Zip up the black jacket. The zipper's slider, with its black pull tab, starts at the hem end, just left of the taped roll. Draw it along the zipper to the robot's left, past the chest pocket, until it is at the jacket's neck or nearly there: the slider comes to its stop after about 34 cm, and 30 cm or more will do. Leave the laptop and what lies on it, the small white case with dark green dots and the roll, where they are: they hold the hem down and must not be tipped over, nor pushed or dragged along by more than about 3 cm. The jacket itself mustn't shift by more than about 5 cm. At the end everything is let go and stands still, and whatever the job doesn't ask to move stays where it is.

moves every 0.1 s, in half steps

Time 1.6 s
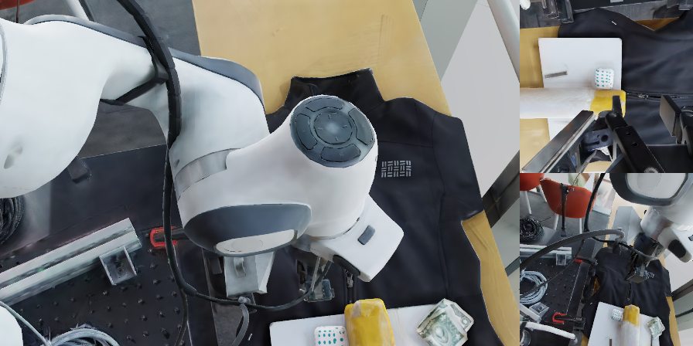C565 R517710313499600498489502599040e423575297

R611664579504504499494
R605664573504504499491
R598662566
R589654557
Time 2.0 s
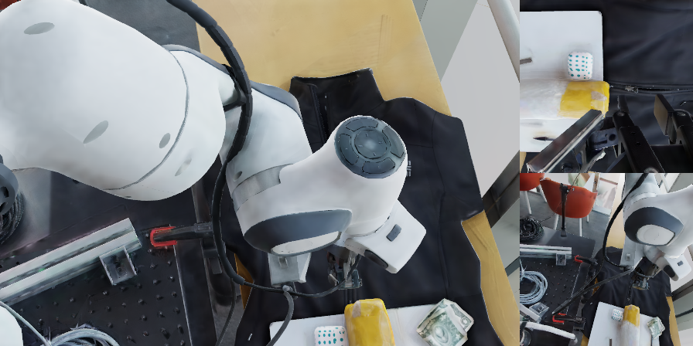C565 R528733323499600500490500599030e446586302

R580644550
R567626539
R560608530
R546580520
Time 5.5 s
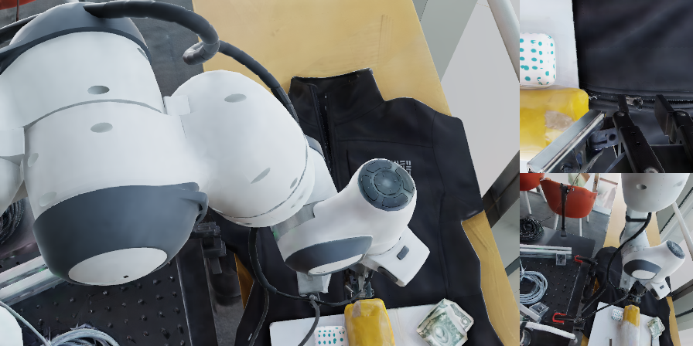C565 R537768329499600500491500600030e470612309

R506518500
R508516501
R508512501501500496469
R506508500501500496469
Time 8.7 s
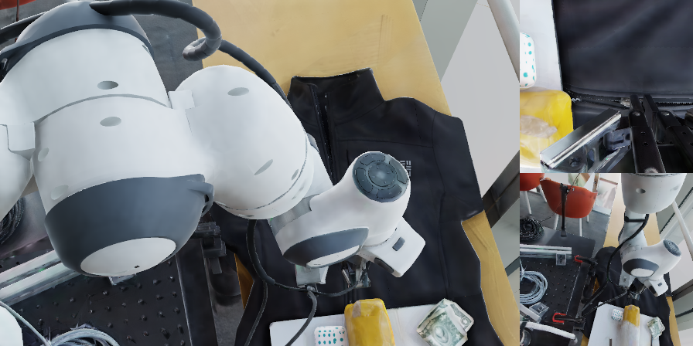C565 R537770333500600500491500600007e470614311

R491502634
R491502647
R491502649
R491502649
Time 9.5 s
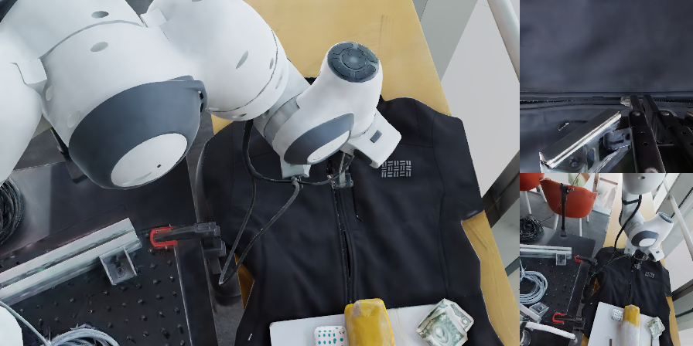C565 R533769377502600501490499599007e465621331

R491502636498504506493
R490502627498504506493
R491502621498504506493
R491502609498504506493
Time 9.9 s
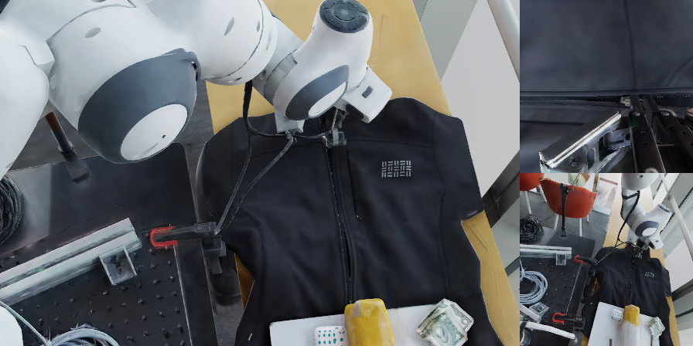C565 R532769396502600501490500600007e463627339

R493502599498504506493
R494502582498504506493
R494502568498504506493
R496502549498504506493
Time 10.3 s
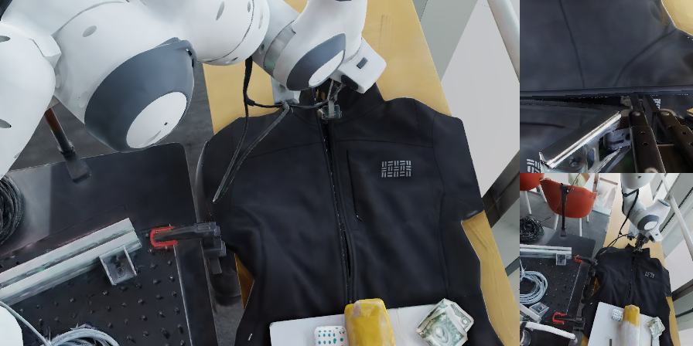C565 R531769408502600501490500600007e461632344

R497502535498504506493
R498502518
R499502508
hold
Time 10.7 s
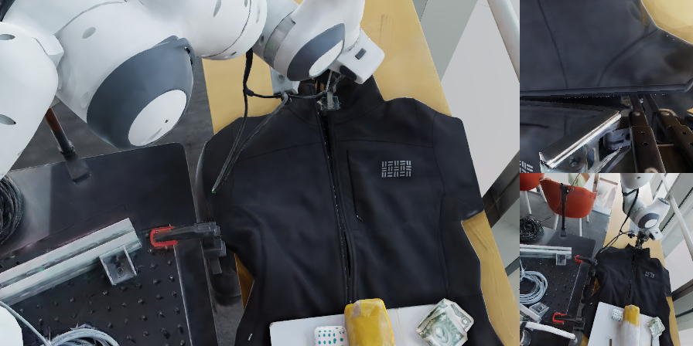C565 R531769411502600501491500600007e460634345

hold
hold
hold
hold
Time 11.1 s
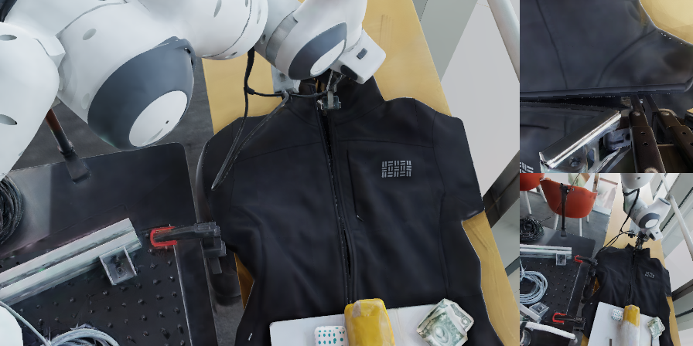C565 R531769411501600500492500600007e461635345

hold
hold
hold
hold
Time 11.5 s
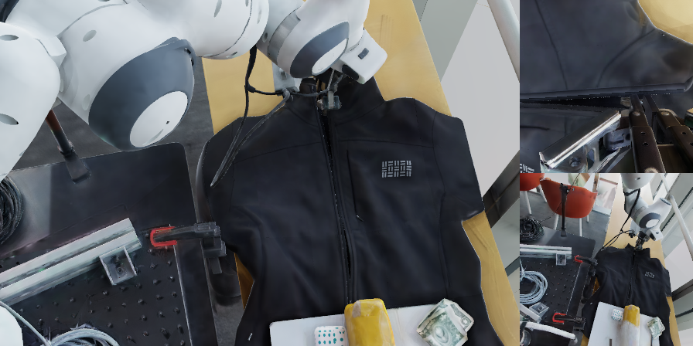C565 R531769411500600500493500600007e461635345

hold
R498502499500498500516
R498502499500498500516
R498500499500498500515
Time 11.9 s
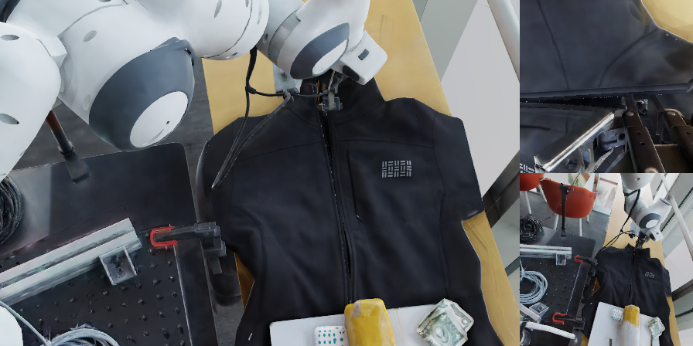C565 R531770411500600499492500600020e461636346

R497498501500498500506
R496498501
R496498501
R496498501
R496498501
R496498501
R496498501
R496498501
R496486501
R497474501
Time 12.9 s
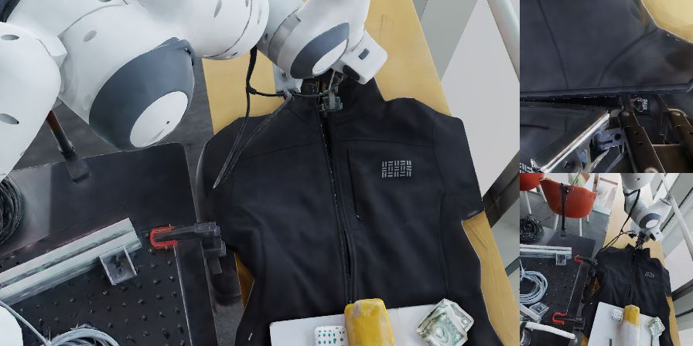C565 R531770411500600499492500600023e460635346

R497448501500500500540
R498422499500500500540
R497398497500500500540
R493386489499502502540
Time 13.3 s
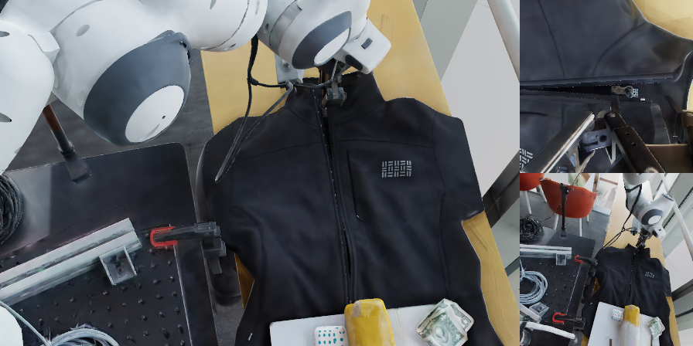C565 R532763413501600501491500600048e460632345

R488390485499502502540
R485398482499502504536
R484422480499502504527
R482440479499502504518
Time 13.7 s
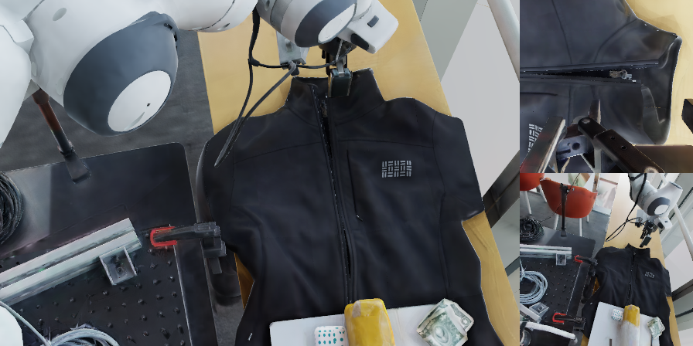C565 R533751413501600501491499600082e458624343

R483460482499502504510
R485472482
R486480485
R488480485
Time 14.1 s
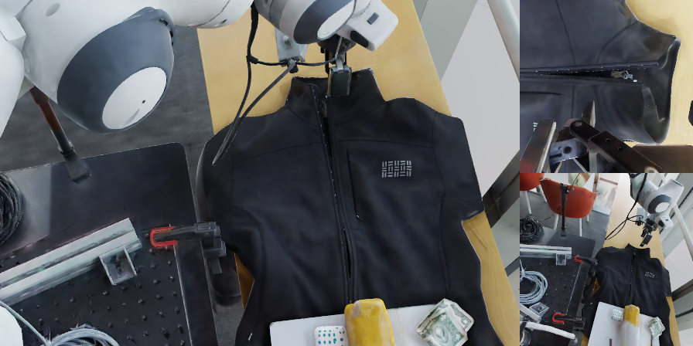C565 R532750413501600500491500600088e457622343

R487480487
R491480489
R492484491
R496490494
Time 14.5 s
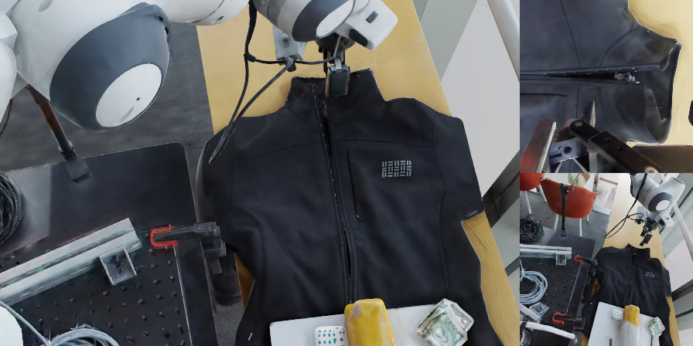C565 R531747411500600500492500600088e456620342

R497498497
hold
R499506504
R503504505
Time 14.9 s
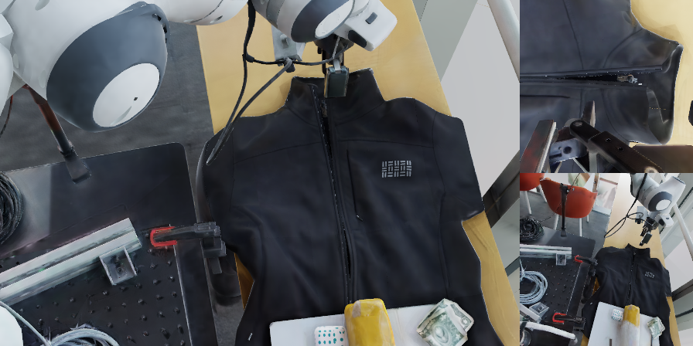C565 R530747410500600500492500600088e456619342

R504502506
R504502506
R504502506
R504502506
R505502504
R505502504
R505502504
R505502504
R505502504
R505504504
R503504503
R504504501
R504504501
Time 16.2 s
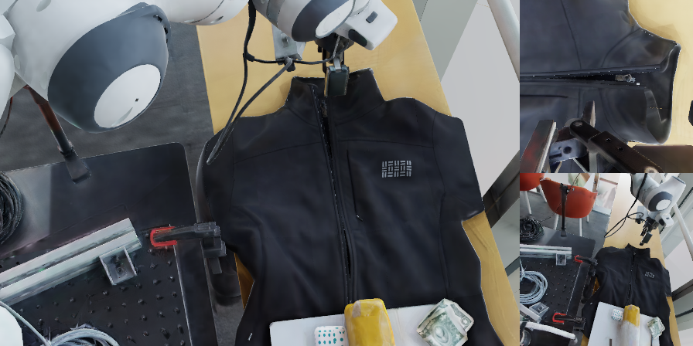C565 R530747411500600500492500600088e456619342

R502504501
hold
hold
hold
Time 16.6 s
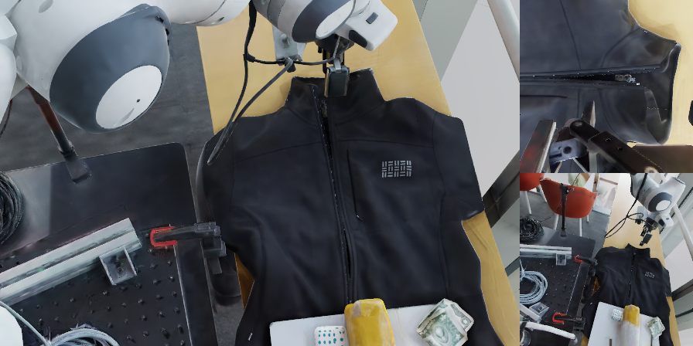C565 R531747411500600500492500600088e457620342

done
